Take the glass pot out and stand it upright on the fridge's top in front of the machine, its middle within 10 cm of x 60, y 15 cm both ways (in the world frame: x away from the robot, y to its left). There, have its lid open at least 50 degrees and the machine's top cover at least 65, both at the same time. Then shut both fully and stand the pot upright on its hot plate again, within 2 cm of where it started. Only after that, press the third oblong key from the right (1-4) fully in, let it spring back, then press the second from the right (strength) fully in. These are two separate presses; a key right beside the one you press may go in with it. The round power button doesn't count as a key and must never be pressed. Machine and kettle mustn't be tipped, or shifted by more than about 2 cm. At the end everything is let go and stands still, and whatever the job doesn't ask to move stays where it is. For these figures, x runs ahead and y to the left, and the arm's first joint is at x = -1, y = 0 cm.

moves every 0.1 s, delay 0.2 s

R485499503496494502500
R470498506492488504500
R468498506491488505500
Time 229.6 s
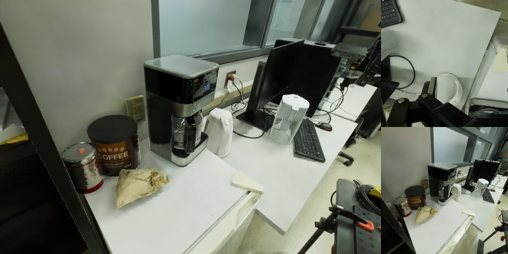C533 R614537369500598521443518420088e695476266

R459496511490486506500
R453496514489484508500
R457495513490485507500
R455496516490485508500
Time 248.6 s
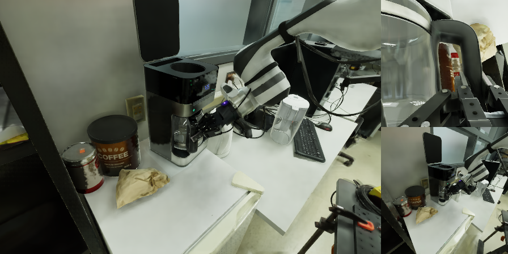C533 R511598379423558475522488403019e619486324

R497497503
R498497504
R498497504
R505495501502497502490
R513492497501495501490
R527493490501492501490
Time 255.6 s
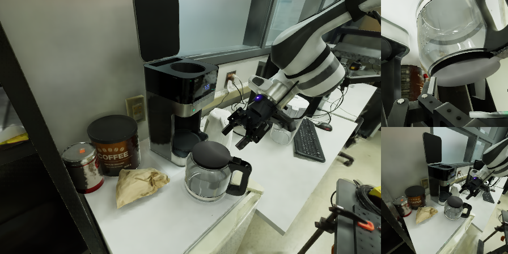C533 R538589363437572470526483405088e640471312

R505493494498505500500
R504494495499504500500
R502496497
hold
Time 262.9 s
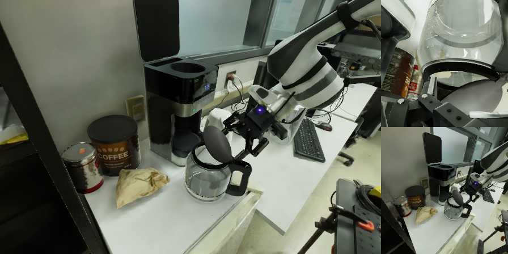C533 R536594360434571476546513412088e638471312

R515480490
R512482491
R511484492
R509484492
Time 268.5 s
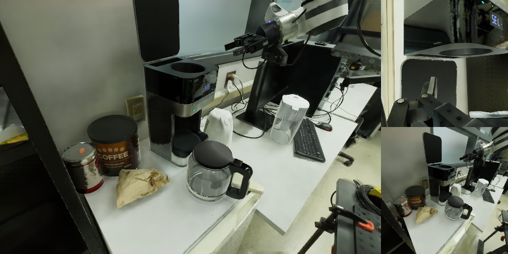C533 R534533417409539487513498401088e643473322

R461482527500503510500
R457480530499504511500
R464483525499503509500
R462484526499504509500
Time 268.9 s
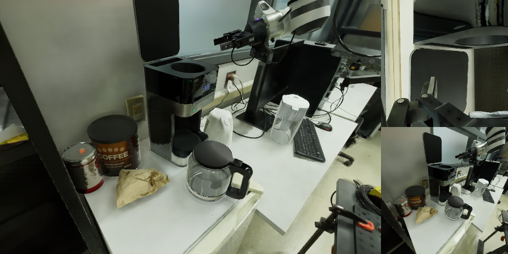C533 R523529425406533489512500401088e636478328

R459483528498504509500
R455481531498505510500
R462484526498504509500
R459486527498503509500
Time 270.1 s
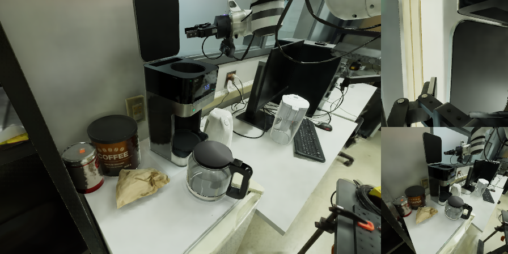C533 R496525441402520491509501400088e621500345

R479487513498502507500
R481487511498502507500
R483487510498502507500
R483488509498502506500
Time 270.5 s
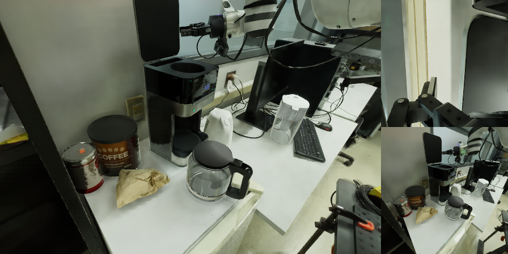C533 R492524444402518491509501400088e618508348

R484488509498502506500
R486488508499502506500
R489489506499502505500
R491490505499502505500
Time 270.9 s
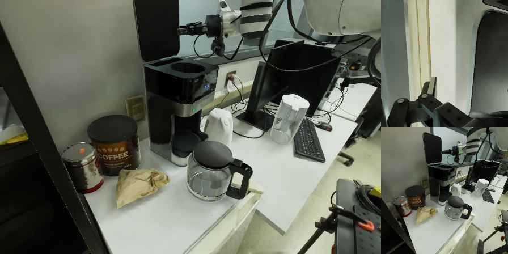C533 R489524445402517491509500400088e617512350

R493489503498502505500
R494489502498502505500
R494489502498502505500
R495491502499502504500
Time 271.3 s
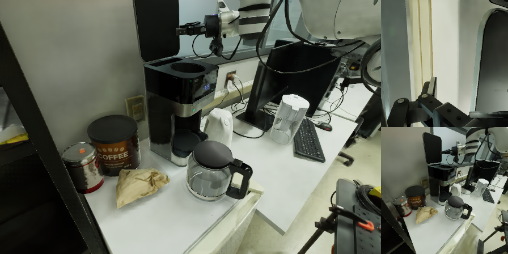C533 R488523446402516492509501400088e616515351

R497495501499501503500
R498498501
hold
hold
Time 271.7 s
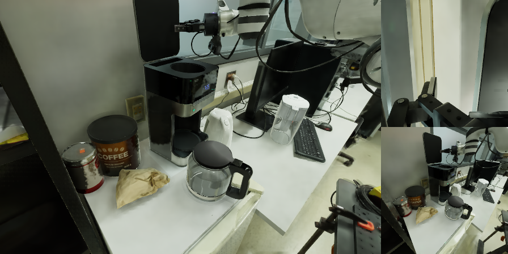C533 R487521447401513493507500400088e616516351

hold
R494500491
R488500481
R486500474500500499494
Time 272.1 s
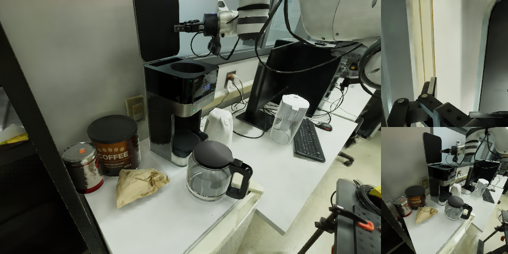C533 R487521447401512493507499400088e615516351

R487500469501500498494
R503500469502500496494
R519498472502500494500
R535497474503500492493
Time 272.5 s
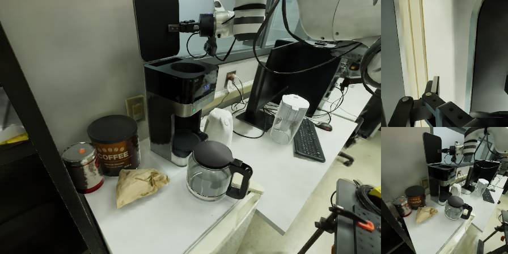C533 R482521442401511492507498400082e615515349

R544498475503500490494
R550501474503499487485
R554505473503498484491
R556512477504493480491
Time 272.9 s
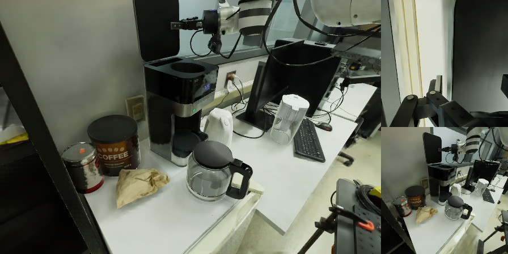C533 R487519439401514494506498400075e617504345

R557516479504489477500
R558520479502489477500
R558522478501492478500
R547520479501495483500
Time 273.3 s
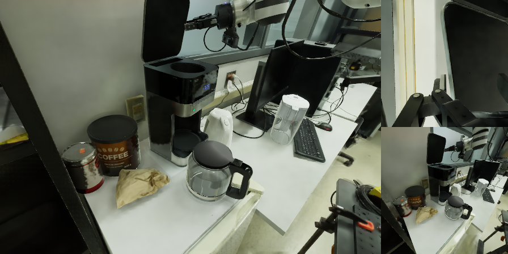C533 R501520436406533488513502401067e624494340

R546523474500497485500
R546525469500498485500
R543523469500499487500
R543527467501499488500
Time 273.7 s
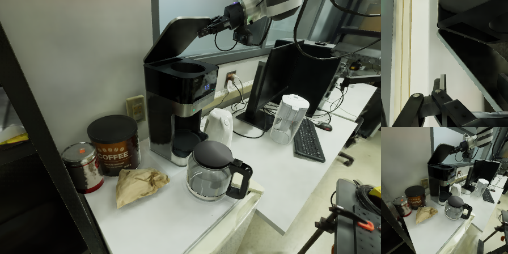C533 R511526434412545486516501401067e627489338

R542531466501499488500
R539537468502499490500
R535539470502498492500
R533536473502498494500
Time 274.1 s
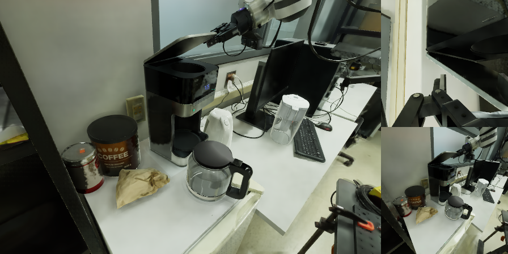C533 R519533429416553486516499401067e630484334

R532532475502498495500
R531526476502498496500
R531520476503498497500
R541514478502498498500
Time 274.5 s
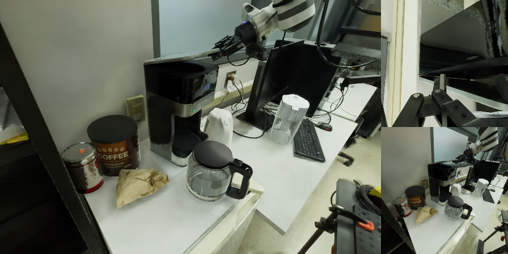C533 R524543426418556486515498401067e632482331

R551510479502498498500
R549508480502497498500
R547515469501493498490
R542520457500488498490
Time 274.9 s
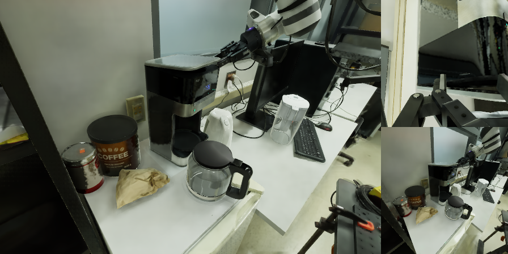C533 R530546425418556488515499401067e634480329

R539525449499484498491
R537528444499482497500
R536529443499481497500
R535529441499481497500
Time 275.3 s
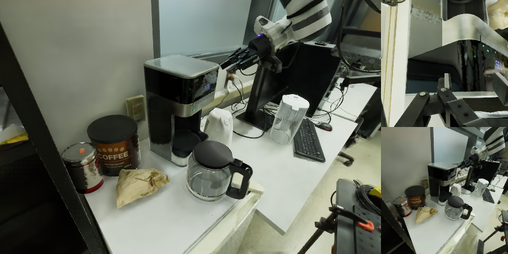C533 R538551419420556481522499402057e638477328

R531522449499484498500
R531521449499484498490
R531521447499483498490
R533523444499481498491
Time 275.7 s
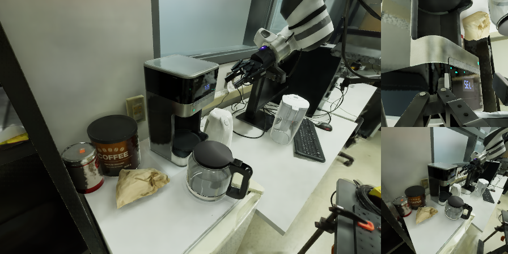C533 R542559408424557469536496407057e638477328

R530519451500484498500
R531520450500484498500
R532521448499483498500
R533523443499481499500
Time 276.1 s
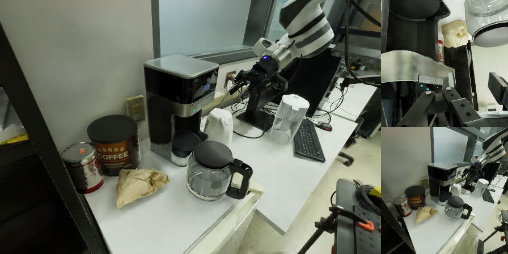C533 R546566399430558458548495412047e639477328

R531519451499484499500
R531520451499484499490
R532522449499483498490
R534524445498481498490
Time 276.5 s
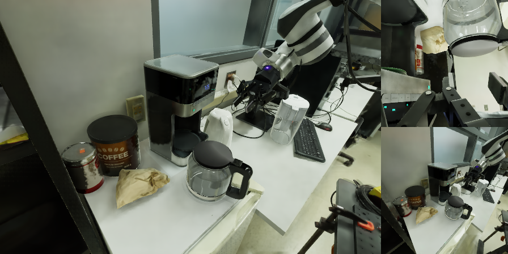C533 R551573387437558448560493420047e638477328

R530520452498484499500
R530523453498484499500
R530526453499483499500
R531529452498483499500
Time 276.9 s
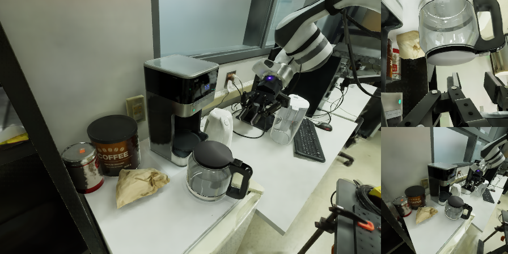C533 R554579378444558440569492428037e638477327

R527525459498485499500
R523526466498488499500
R520525473499491499500
R519524476499492499500
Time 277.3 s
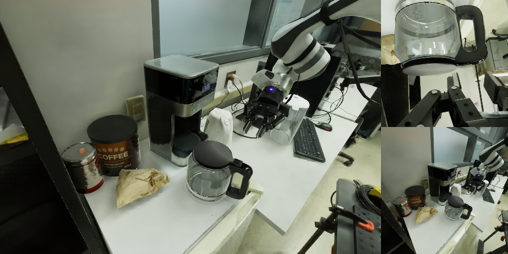C533 R558586369452557434576491436037e637478328

R518523478500493499500
R518520480500494499500
R517517481501494499500
R516515482501495499500
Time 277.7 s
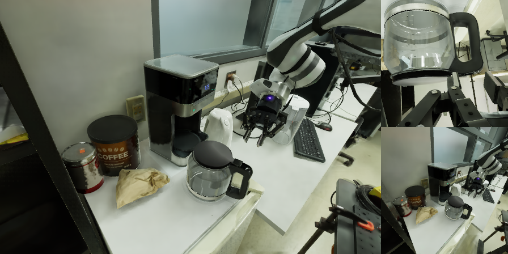C533 R558592366454556431579490439037e634480330

R516513482501495499500
R516513482500495499500
R516513482500495500500
R516511483500495500500
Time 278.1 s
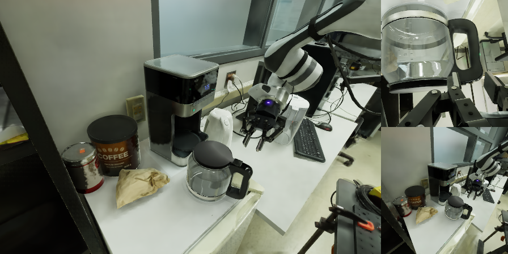C533 R559595365455557431579489440037e633481331

R515509484500495500500
R515506485500496500500
R514504485501496500500
R514503486501496500500
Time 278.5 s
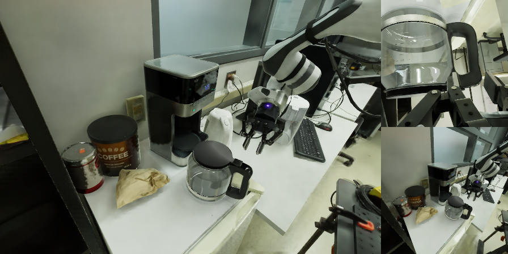C533 R559598365456557430580489441037e633482331

R514502486501496500500
R514501487500497499500
R511499489
R507496493
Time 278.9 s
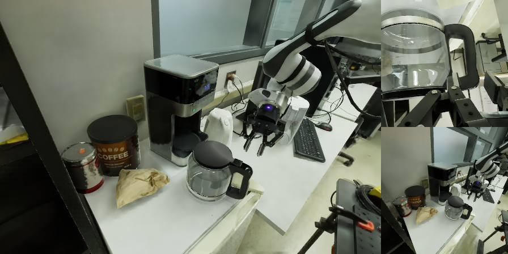C533 R561599363457556429581489442037e633482331

R504494496
R502494498
R500496500
hold
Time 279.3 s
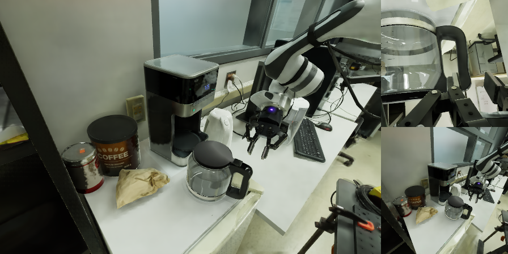C533 R562598361458557429582489443037e633481331

R499502501
R500504501
R500504501
R500503502
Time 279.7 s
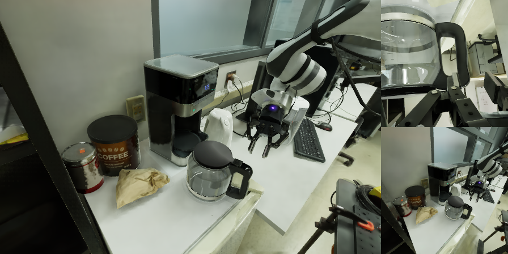C533 R563597361458557429582490443037e634480330

R499502502
R499502502
R499502502
R498502501
R498502501
R493509491
R487516481500502500500
R482522472500503500500
R477524465499505501500
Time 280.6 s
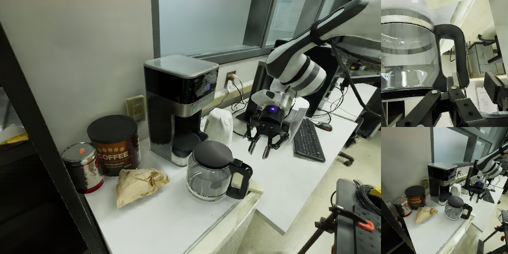C533 R562599360459558429582489444037e633480329

R477523464499505502500
R478521467499505503500
R481517474499504503500
R484514479500503504500
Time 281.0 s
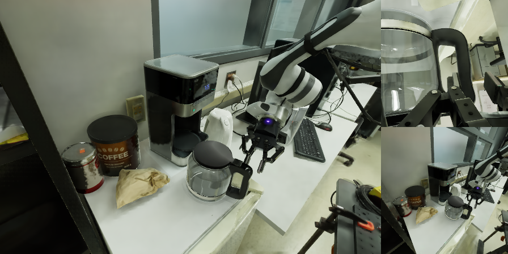C533 R557606351459559430580487442037e630481328

R485512483500502504500
R486510485500502504500
R488508488500502505500
R491504492500498505500
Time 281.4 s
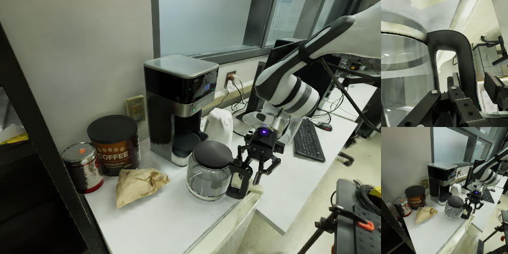C533 R553612344459559430579486441037e628482327

R494501496500494505500
R495499499500495505464
R496498500500495504464
R497499500500496504465
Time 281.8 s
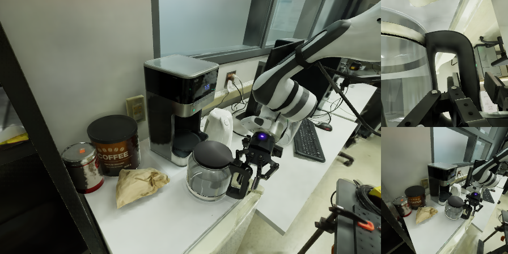C533 R552613342459558430581487442036e626483327

R498499499500497503481
R498499500500497503481
R498499500500498503481
R498499500499498503490
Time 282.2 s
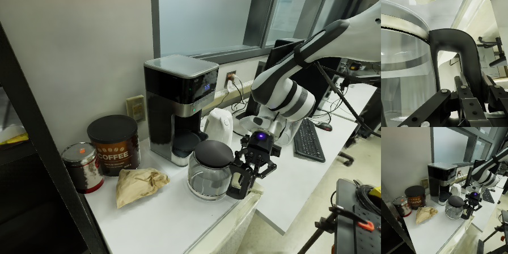C533 R552613342460558429582488443019e626483328

R498499500
hold
hold
R502494501500497501490
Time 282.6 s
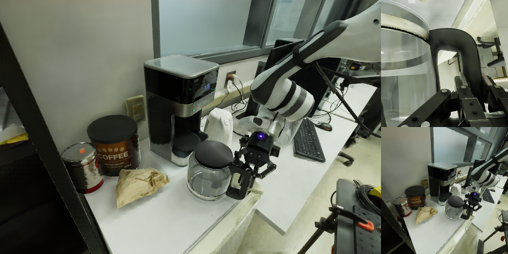C533 R551613342460558429583489445019e626483328

R504489502500494500490
R504485501500495500490
R502482500
R500483500
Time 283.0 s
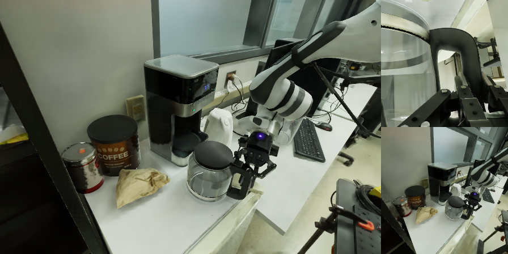C533 R552613342464558427586489449019e626484329

R500484500
R500485500
R500485500
R500486500
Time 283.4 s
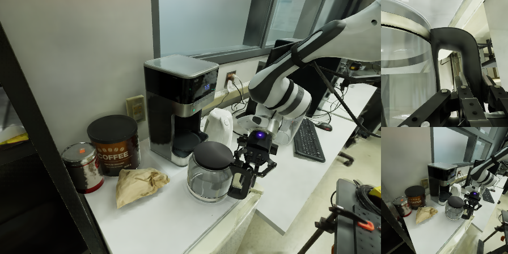C533 R552612342465557426586489450019e626484329

R500488500
R501491500
R502495499
R503499498
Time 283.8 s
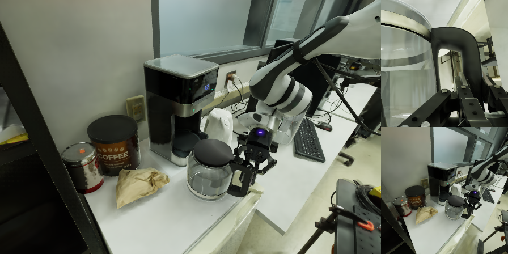C533 R552609342464557426586490450019e626483328

R503502497
R503503497
R501503499
hold
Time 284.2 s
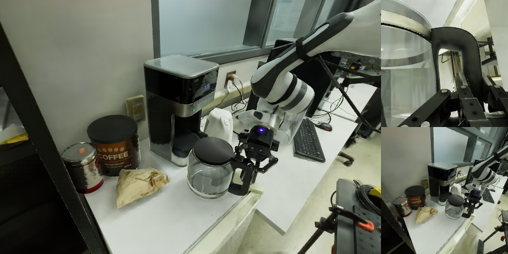C533 R552608342464557426586489450019e627482328

R499501502
R498501502
R498501502
R498500502
R498500502
R499500501
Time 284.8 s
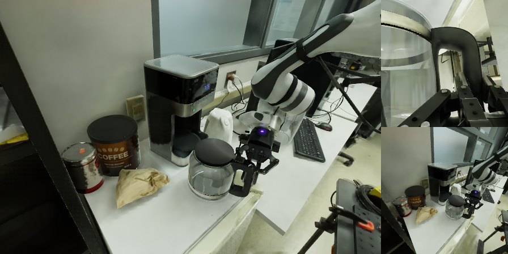C533 R553609341464557426586489450019e627482328

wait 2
R492489501500507501490
R484478502500514500490
R479471508500521500490
R477467512500525500490
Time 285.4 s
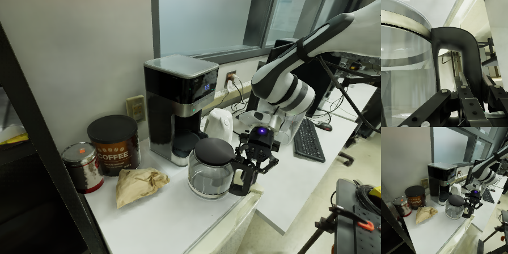C533 R551607343461557428584489447019e629481327

R476472519499526500490
R475479525499527500490
R473489530499526500490
R471497533498525500490
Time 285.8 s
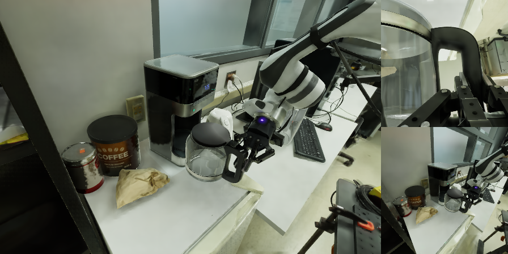C533 R545600349447558438571490430019e632477323

R475501526498519500490
R471503526498518500490
R465504529498518500490
R462505530498517500490
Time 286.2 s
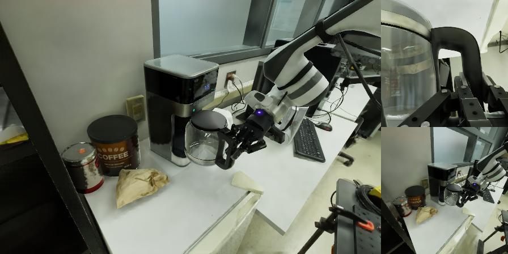C533 R539597359434558452553491415019e634476322

R456506532498516500490
R451507534498516500490
R458508527499512500490
R458509524499510500490
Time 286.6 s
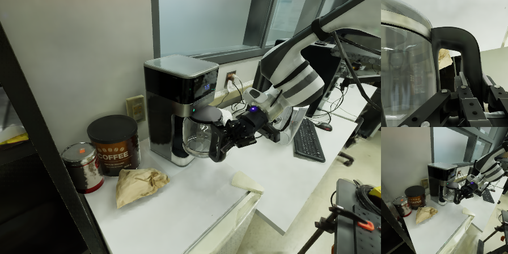C533 R532596365428558462541490409019e632477322

R458510522499509500490
R455509523498509500490
R452509523499510500490
R455511521499509501490
